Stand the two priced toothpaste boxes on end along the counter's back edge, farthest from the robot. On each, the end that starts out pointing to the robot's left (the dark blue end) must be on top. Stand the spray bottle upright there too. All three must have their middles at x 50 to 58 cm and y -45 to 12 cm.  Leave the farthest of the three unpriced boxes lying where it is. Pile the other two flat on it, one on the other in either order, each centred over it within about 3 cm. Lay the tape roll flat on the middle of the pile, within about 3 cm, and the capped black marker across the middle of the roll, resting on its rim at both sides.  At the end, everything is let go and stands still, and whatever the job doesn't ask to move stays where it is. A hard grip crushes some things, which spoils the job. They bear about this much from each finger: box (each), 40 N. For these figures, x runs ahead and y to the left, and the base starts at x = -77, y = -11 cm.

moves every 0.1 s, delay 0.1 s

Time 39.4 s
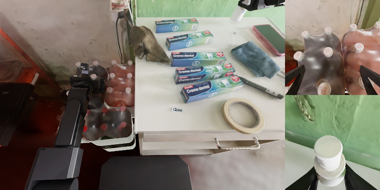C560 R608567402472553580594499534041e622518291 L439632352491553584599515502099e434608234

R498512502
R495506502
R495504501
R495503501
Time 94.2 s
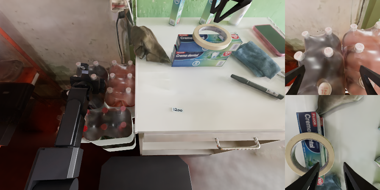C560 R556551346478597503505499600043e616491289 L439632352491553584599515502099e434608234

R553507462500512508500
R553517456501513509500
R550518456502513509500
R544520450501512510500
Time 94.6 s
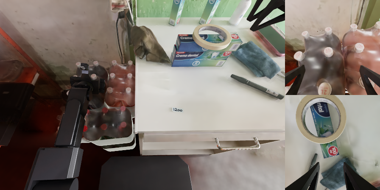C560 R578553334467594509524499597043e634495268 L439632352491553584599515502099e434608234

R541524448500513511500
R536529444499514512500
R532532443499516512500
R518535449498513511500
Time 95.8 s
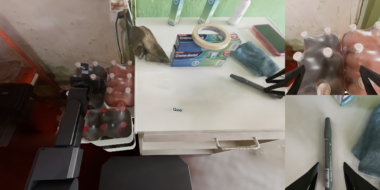C560 R598584308450581531558505581043e649511231 L439632352491553584599515502099e434608234

R494506498
R494503496
R494502495
R495502495
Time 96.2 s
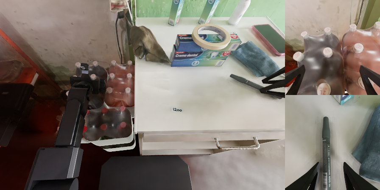C560 R597585309451581532558504581043e649511233 L439632352491553584599515502099e434608234

R495502495
R495502495
R495501496
R496500497
R498500499
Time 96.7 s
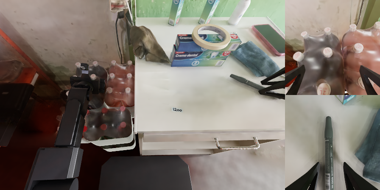C560 R596586308450581531557504582043e649511233 L439632352491553584599515502099e434608234

hold
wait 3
R500500500500500501494
R500500500500500501494
R502500500500501500488
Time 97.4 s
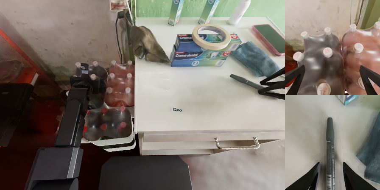C560 R596586308449580531557505582039e649511233 L439632352491553584599515502099e434608234

R502500501500501500488
R501499500500501500488
R501499500500501500488
R500499500501500500488
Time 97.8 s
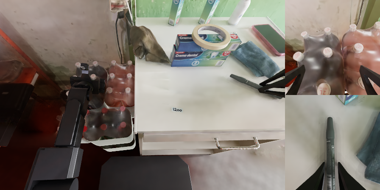C560 R596586308449581531557505582020e649511233 L439632352491553584599515502099e434608234

R500499500501500500490
R500499500500500500492
R500499500500500500492
R500499500500500500495
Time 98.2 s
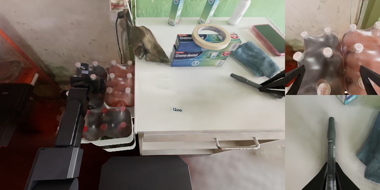C560 R596586308449581531557505582013e649511233 L439632352491553584599515502099e434608234

R500499500500500500504
R499469508506500501500
R499440516511500501500
R497422519511500500500
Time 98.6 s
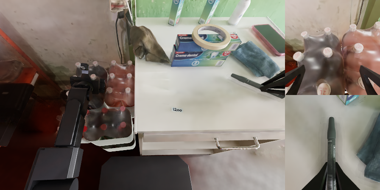C560 R596581308450581531557504582013e649510232 L439632352491553584599515502099e434608234

R495425514505498499500
R483437514500492498500
R476445519498488497500
R460459528497484498500
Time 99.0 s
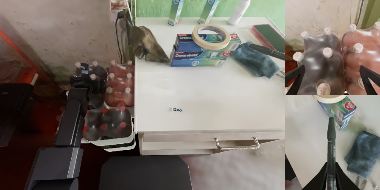C560 R589554312448582525548504587013e647507234 L439632352491553584599515502099e434608234

R455470535498484499500
R449487539499486499500
R447497543501490500500
R454509537500493500500
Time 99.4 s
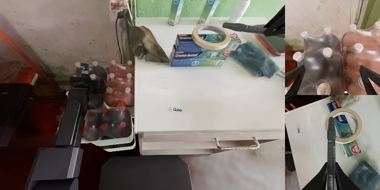C560 R567547324444582512529505596013e641500258 L439632352491553584599515502099e434608234

R461515532500495501500e476503550
R477515523e485508531
R488514515500499501500
R497511510
